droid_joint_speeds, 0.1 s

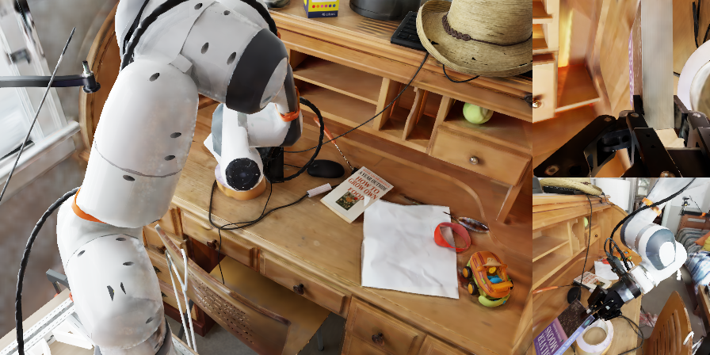R joints -24 24 40 -137 146 149 93, 538 228 118, 63 59 -52, -41 -31 -86, 25. Camera -191 -427 935, 57 44 -69, 62 -79 1

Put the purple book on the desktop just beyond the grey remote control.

[-0.03, 0.01, 0.03, 0.00, 0.01, 0.01, -0.01, 1.00]
